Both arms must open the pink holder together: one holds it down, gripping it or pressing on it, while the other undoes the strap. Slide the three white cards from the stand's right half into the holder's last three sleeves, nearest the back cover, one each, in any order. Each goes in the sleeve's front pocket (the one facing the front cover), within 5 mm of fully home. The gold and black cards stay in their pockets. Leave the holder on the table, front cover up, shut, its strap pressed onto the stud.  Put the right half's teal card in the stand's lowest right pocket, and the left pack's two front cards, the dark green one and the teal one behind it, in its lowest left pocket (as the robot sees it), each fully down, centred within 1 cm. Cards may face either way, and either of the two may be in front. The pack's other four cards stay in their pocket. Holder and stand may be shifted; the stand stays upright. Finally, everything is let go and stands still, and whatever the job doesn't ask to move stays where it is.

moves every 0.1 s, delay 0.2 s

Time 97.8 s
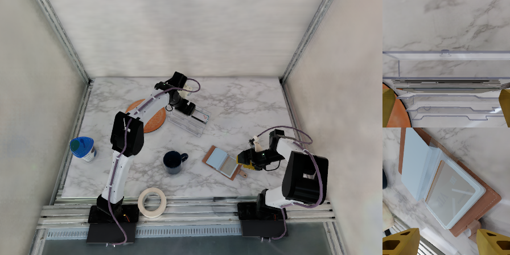C559 R560728341435575504575566495049 L495717414521591536585501448092

L500500500500500500495
L500500499500500500495
hold
hold
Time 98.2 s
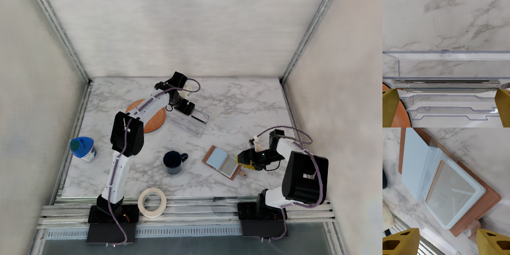C559 R560728341435575504575566495049 L495717414521591536585501448085

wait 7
L500498500
L500496501
L500495501
L500493501501500499500
L501492500503500498500
L501491500504500498500
L500491500505500497500
L500490500506500496500
L500490500505500497500
L500490500504500498500
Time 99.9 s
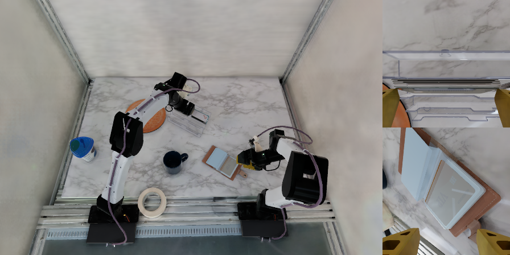C559 R560728341435576504575566495049 L495717414523590538585501448084

L500490500503500498500
L500490500503500498500
L500490500
L500490500
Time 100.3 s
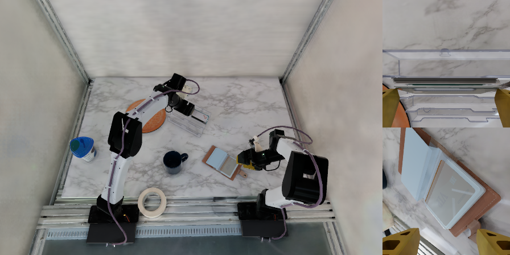C559 R560728341435576504575566495049 L495717414523589540585501448084

L500490500
L500491501
L501491501
L501491501
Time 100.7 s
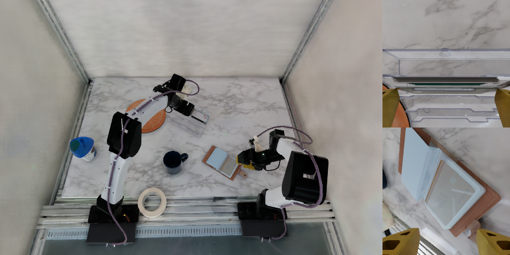C559 R560728341435576504575566495049 L495717414524589540585501448084

L500492501
L500495501
L500498501
hold
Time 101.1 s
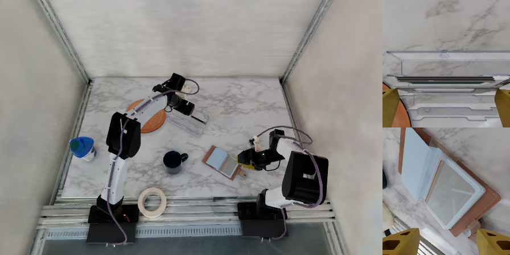C559 R560728341435576504575565495049 L495715414524588541585501448084

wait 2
L501492503
L502483504
L502478504498500501500
L500479502497500502500
L493497491490499506500
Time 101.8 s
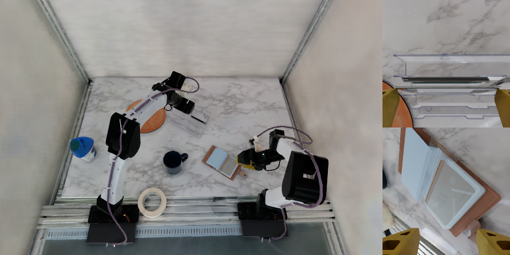C559 R560728341435576504575565495049 L495710415525587543585501448084

L486518480483499510500
L482536475481499512500
L481546474481499512500
L484546479484499510500
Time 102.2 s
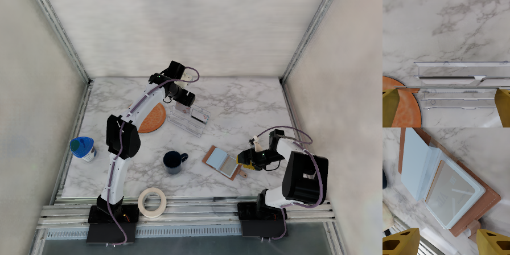C559 R560728341435576504575565495049 L494699414525588541585501447084

L486546484487499508500
L488543488490499507500
L490539491493499505500
L492528496496499503500
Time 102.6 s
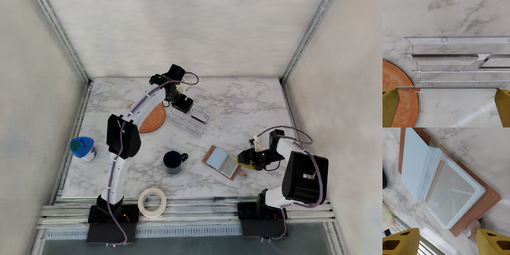C559 R560728341435576504575565495049 L491707408519593531585500447084

L495519501
L497511505
L498511505
L497512503
